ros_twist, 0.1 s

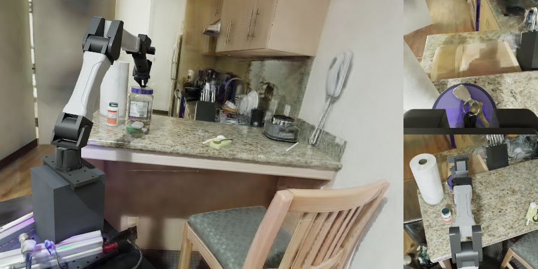R 501 305 191, 65 51 -56, 61 -79 -1, 14. Camera -302 -637 351, 79 54 -29, 60 -79 15

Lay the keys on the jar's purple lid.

twist: {linear: {x: 0.002, y: -0.003, z: -0.002}, angular: {x: 0.00, y: 0.00, z: 0.00}}
gripper: {position: 0.000}
